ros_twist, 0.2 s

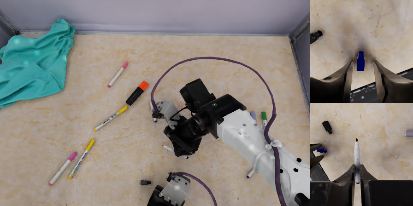R 266 -80 81, -18 53 -83, 81 -40 -43, 8. L 103 -32 17, 37 -19 -91, -46 -89 0, 34. Camera 163 -17 747, 36 1 -93, 1 -100 -1

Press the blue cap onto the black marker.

right_twist: {linear: {x: 0.000, y: 0.000, z: 0.000}, angular: {x: 0.00, y: 0.00, z: 0.00}}
right_gripper: {position: 0.000}
left_twist: {linear: {x: 0.001, y: -0.003, z: 0.003}, angular: {x: -0.04, y: -0.03, z: 0.00}}
left_gripper: {position: 0.000}
